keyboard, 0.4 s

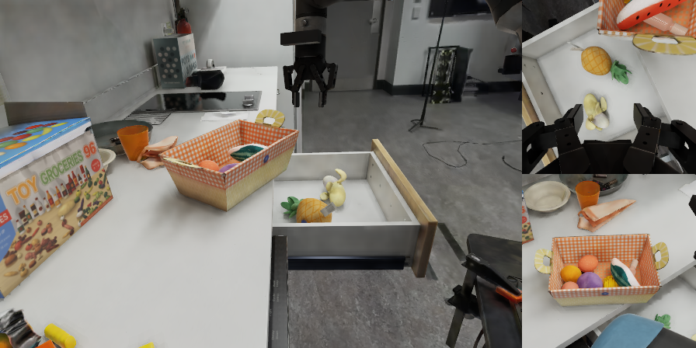R 113 227 840, -3 97 -24, -88 8 46, 58. Camera 557, -2 45 89, 100 4 0

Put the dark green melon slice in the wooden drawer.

> a55 f2 s45 i6 e27 l3
